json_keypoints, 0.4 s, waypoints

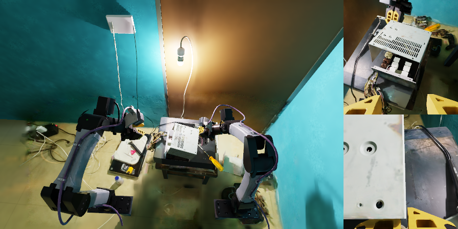R 374 -133 97, 12 84 -53, 99 -15 -1, 1. L 263 145 315, 21 -79 -58, -96 -27 2, 33. Camera -112 8 999, 55 1 -83, 3 -100 1
{"right": {"points": [359.3, -233.4, 160.8, 363.3, -131.1, 97.2, 384.4, -134.3, 96.9]}, "left": {"points": [237.4, 239.7, 384.2, 236.8, 137.9, 315.3, 288.3, 152.2, 314.3]}}

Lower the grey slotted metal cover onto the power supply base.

{"right": {"points": [361.3, -228.6, 159.2, 364.5, -128.1, 93.0, 384.3, -130.7, 92.9]}, "left": {"points": [237.5, 239.7, 384.3, 236.8, 137.9, 315.3, 288.4, 152.2, 314.4]}}
